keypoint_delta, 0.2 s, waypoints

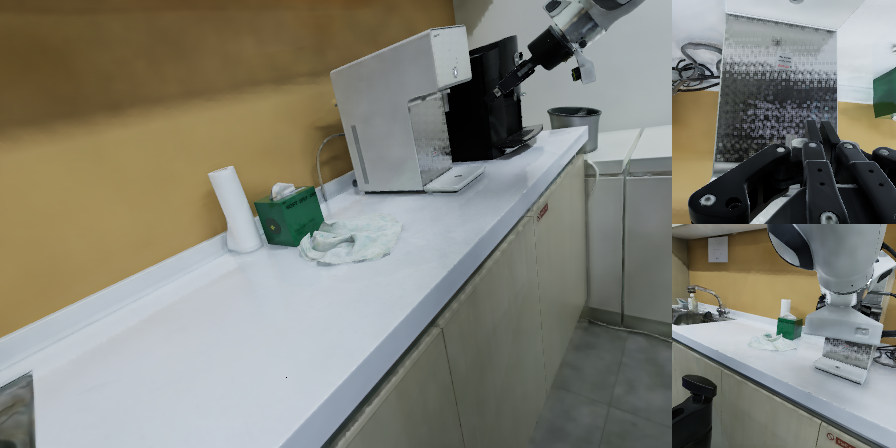R 359 72 838, -72 50 48, -55 2 -84, 3. Camera 281, -8 32 94, 97 26 0

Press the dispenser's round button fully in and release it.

R497449512480487483487486489
